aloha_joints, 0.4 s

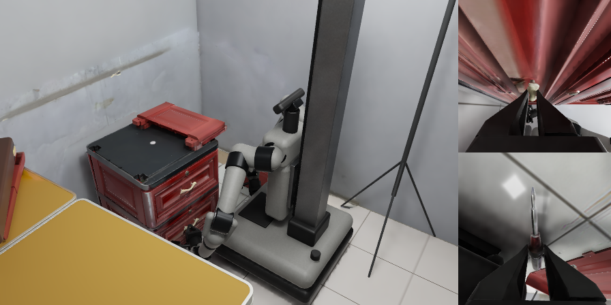R joints -27 38 -69 -73 52 56 -8, 240 -216 24, -29 10 -95, 50 -83 -24, 26. L joints 7 63 -44 -82 119 8 -64, 332 237 132, 80 -59 1, 0 1 100, 14. Camera -600 1236 1483, 48 -67 -56, -82 -58 0
[0.120, 1.105, -0.775, -1.434, 2.073, 0.147, -1.119, 0.15, -0.470, 0.661, -1.205, -1.275, 0.912, 0.979, -0.139, 0.29]

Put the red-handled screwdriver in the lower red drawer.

[0.157, 1.161, -0.808, -1.483, 2.083, 0.100, -1.158, 0.00, -0.469, 0.661, -1.205, -1.276, 0.910, 0.979, -0.139, 0.00]
